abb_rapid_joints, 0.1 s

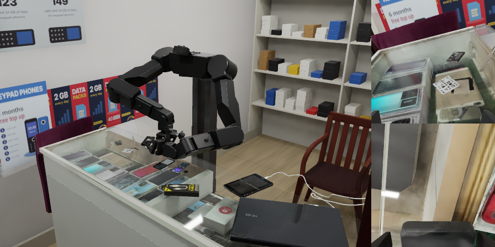R joints -70 7 113 -103 -65 -4 71, 381 50 12, 0 1 -100, 98 17 0, 60. L joints 28 -26 -22 74 -12 -75 42, 530 98 102, 0 -100 -1, -97 0 -26, 69. Torso joints 0. Base. Camera 1607 1241 772, -71 -62 -34, -65 76 0
T_ROB_R: MoveAbsJ [-69.7,7.1,112.7,-102.8,-64.6,-4.0,71.1], vmax, fine, tool0;
T_ROB_R: g_MoveTo 59.7;
T_ROB_L: MoveAbsJ [28.4,-26.4,-21.7,74.4,-12.0,-74.6,42.5], vmax, fine, tool0;
T_ROB_L: g_MoveTo 69.3;
Set_torso [0.0];
Set_base [0.0,0.0,0.0];

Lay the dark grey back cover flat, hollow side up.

T_ROB_R: MoveAbsJ [-69.4,7.1,112.9,-102.2,-64.6,-4.1,71.1], vmax, fine, tool0;
T_ROB_R: g_MoveTo 57.1;
T_ROB_L: g_MoveTo 70.2;
